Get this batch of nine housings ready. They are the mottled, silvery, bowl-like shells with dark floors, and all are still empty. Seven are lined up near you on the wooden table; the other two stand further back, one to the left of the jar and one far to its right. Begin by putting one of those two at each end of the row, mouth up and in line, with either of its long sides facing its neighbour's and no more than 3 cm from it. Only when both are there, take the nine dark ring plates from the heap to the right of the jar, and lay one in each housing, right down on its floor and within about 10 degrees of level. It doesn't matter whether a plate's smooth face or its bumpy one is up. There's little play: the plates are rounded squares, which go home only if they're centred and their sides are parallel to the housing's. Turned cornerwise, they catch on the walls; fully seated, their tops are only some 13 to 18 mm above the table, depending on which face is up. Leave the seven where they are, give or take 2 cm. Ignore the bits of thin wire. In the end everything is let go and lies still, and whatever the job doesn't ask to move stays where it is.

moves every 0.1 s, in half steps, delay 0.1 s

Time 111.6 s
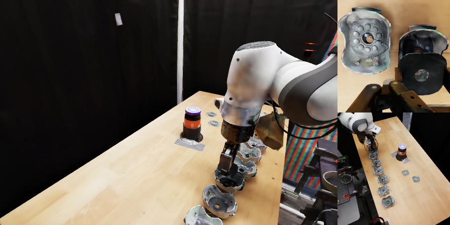C527 R544594346499600500444500417055e626447333

R480504502
R487504499
R493502500
hold
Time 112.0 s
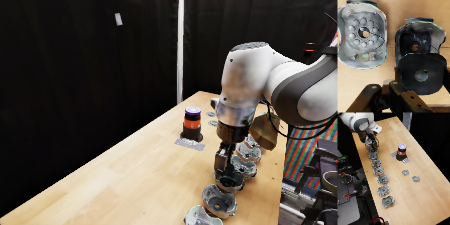C527 R542595347500600500443500418055e624448332

hold
R503498499
R503496499
R503496499
R503498499
R503496499
R503496499
R503498499
R503498499
R511504493
R518512485
R523518481500502500490
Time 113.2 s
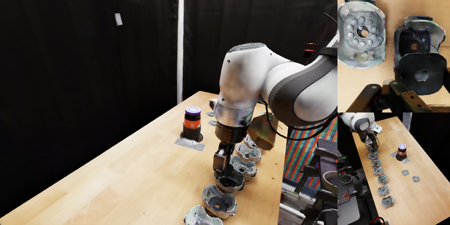C527 R541595346501600500443500418055e624449332

R526524481
R519524484
R513524489501504505490
R506520494501504505490
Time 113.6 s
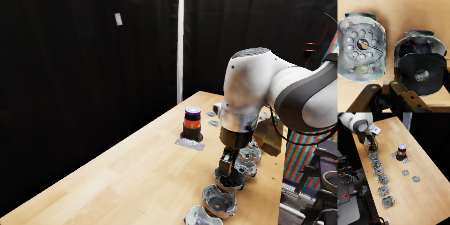C527 R545598344503600500444501417055e623449332

R502520497501504505490
R499518497500504504490
R498518499500504504490
R497516498
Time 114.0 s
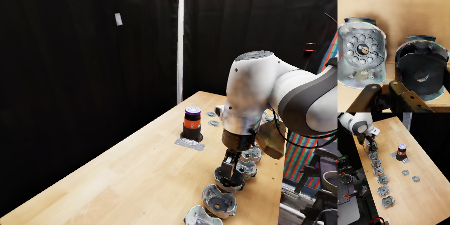C527 R546599344502600500443501418055e623449332

R497514498
R497512498
R496512500
R496510500
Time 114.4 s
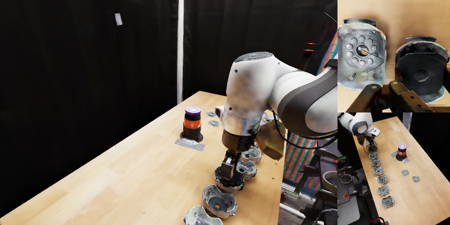C527 R546599344502600499443501418055e623449332

R498510499
R499508497
R499504497
hold
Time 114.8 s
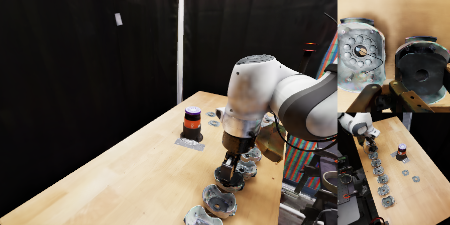C527 R546601343500600500443500418055e622450332

hold
hold
hold
hold
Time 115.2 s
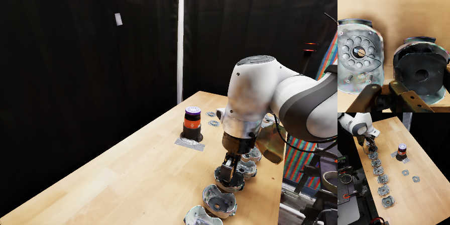C527 R546601343500600499442500418055e622450332

hold
hold
R499496502503500499514
R499496502503500499513
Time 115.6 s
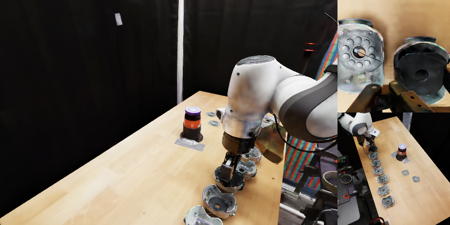C527 R546601343500600499442500419055e622450332

R499496502503500499513
R499496502503498499506
R499478502500504500500
R501460503500508500500
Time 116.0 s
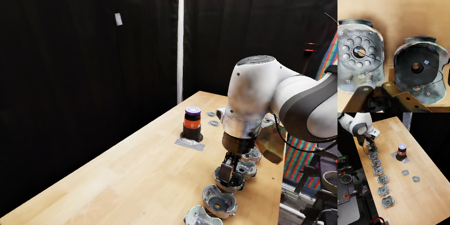C527 R546601343500600500442500419068e622450332

R514440532500524500500
R530428563499540497500
R553442609499558497500
R571464641498568496500
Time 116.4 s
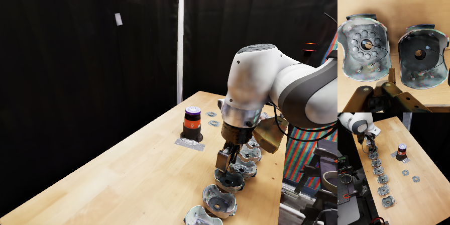C527 R545594349499600501432500427068e626447332

R584484658497576498500
R586498662495578497500
R580502661495578497500
R573502657497578498500
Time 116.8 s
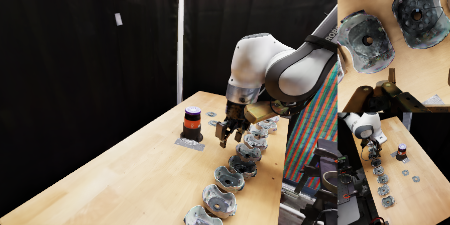C527 R556591375499600502410500457068e632445337

R558504659496578500500
R541506665496578500500
R515508673494578499500
R494514679495578497500
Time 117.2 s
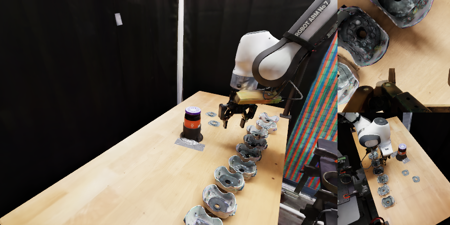C527 R566590400499600502400499497068e632446343

R472518670495574497500
R458524659495568497500
R453526635495558497500
R454526615495550497500
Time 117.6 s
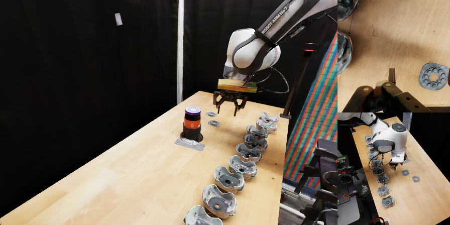C527 R565589425499600502406498534068e626452351

R461526584495536497500
R467522562495526497500
R478518536496516500500
R484514518496508500500
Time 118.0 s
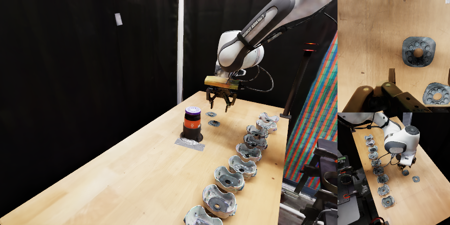C527 R561590438500600502414499551068e620459357

R490512508496504500500
R493510503494504499500
R495510501494502499500
R496510500494502499500
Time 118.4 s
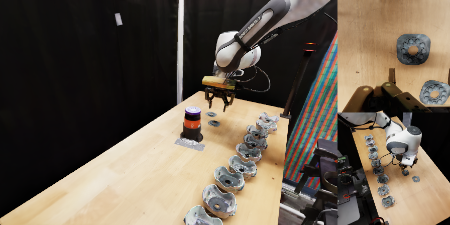C527 R560591439500600502415499553068e619461358

R496510502
R498508503
R499504502
hold
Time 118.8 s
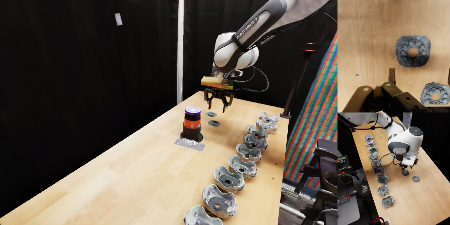C527 R559592439501600500416501554068e618462358

hold
hold
hold
hold
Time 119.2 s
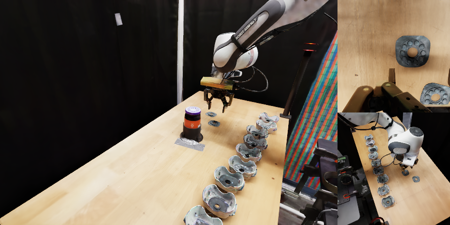C527 R559592440501600500416501553068e617463358

hold
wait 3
R499514495
R498530492
R496556488
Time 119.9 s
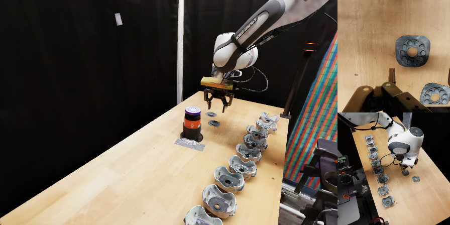C527 R559592440501600499415501553068e617463359

R493578484502502501500
R492580490
R493574496
R495558501
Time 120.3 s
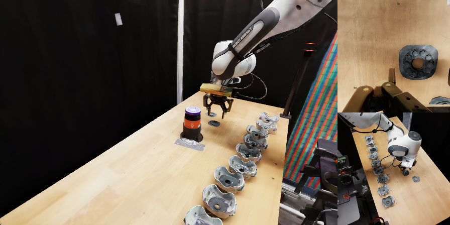C527 R559601437501600498416502554068e614466359

R494542506
R493528508
R490522508
R489518507
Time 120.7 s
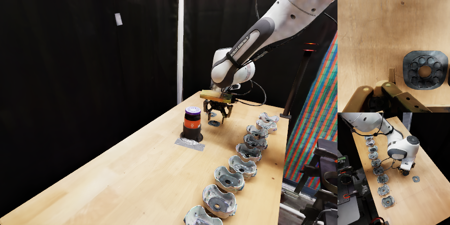C527 R560606437502600498416503554068e613469361

R489516507
R489516507
R489514507
R489512507
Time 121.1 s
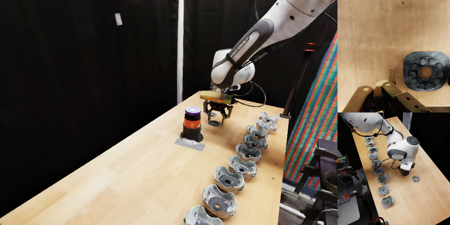C527 R560607436502600498416502554068e612470361

R489510507
R489510507
R491510506
R494508506
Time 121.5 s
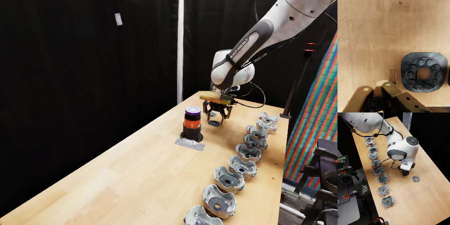C527 R559608437501600499416501554068e612470361

R498504503
hold
hold
hold
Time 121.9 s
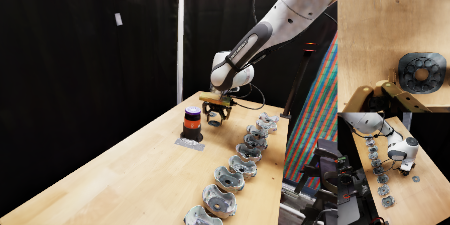C527 R558609438500600500416500554068e612471362

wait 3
R501500498500500500472
R501500498500500500472
R501500498500500500474
R501500498500500500484
